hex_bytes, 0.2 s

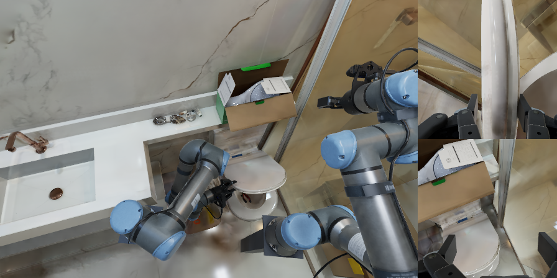R 436 599 456, 6 86 50, 100 -1 -10, 87. L 183 1291 388, 85 28 44, 10 74 -67, 44. Camera 1046, 2 88 48, 100 -2 0

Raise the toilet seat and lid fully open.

80080080080080080001B7EE65E7F18CD7E76D0812
